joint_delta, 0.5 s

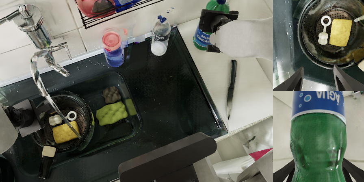R joints 18 -166 9 129 1 -23 19, 548 -393 334, 70 -38 -61, 47 88 -2, 71. L joints -20 157 -8 -127 73 2 18, 455 307 231, 24 -13 -96, -97 -7 -23, 49. Camera 135 63 1125, 30 -12 -95, -36 -93 0

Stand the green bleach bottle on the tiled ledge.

R539523525437522494478459 L500500500500500500500501
